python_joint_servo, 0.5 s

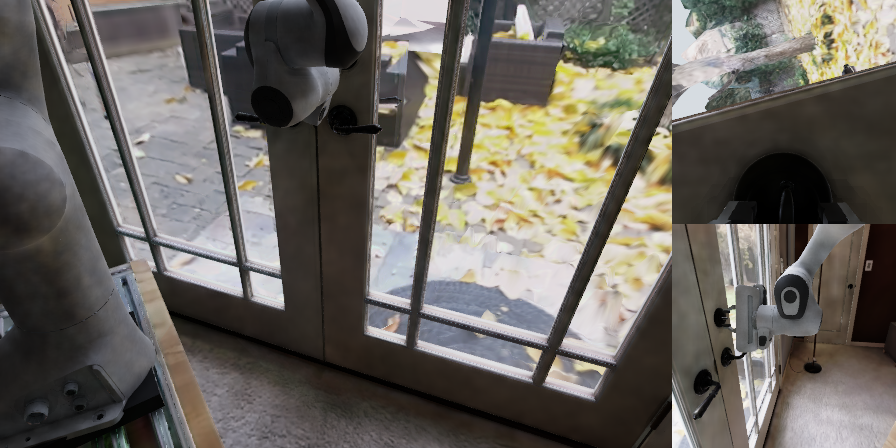R joints 4 10 19 -137 162 124 -22, 556 275 307, 79 61 -1, -17 21 -96, 34. Camera 81 -498 560, 42 69 -59, 85 -52 -1
arm.servo_j([0.062, 0.167, 0.335, -2.387, 2.824, 2.163, -0.382])
arm.gripper.move(0.034)

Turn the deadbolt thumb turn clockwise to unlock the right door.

arm.servo_j([0.062, 0.167, 0.335, -2.386, 2.824, 2.163, -0.382])
arm.gripper.move(0.025)
